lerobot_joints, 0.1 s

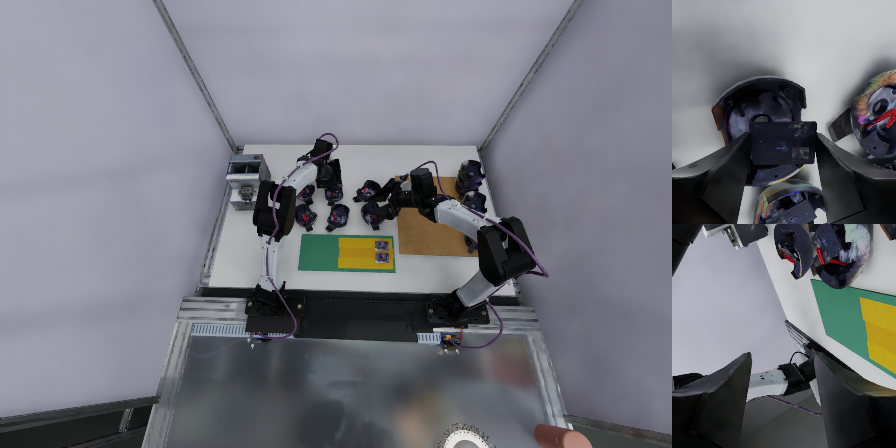R joints 24 94 56 1 -40 76, 319 -16 168, 30 83 -47, -34 -36 -87, 52. L joints -17 123 95 -28 7 -25, 482 122 65, 49 -27 -83, 1 -95 31, 50. Camera -182 57 966, 47 5 -88, 4 -100 -3
{"right_j1.pos": 24.1, "right_j2.pos": 94.1, "right_j3.pos": 56.1, "right_j4.pos": 0.6, "right_j5.pos": -39.6, "right_j6.pos": 75.6, "right_grip.pos": 59, "left_j1.pos": -17.4, "left_j2.pos": 123.1, "left_j3.pos": 95.0, "left_j4.pos": -27.9, "left_j5.pos": 7.0, "left_j6.pos": -25.3, "left_grip.pos": 58}

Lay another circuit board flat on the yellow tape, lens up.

{"right_j1.pos": 23.7, "right_j2.pos": 93.8, "right_j3.pos": 49.8, "right_j4.pos": 22.8, "right_j5.pos": -44.0, "right_j6.pos": 92.8, "right_grip.pos": 60, "left_j1.pos": -17.3, "left_j2.pos": 114.5, "left_j3.pos": 90.9, "left_j4.pos": -25.1, "left_j5.pos": 8.9, "left_j6.pos": -26.6, "left_grip.pos": 45}
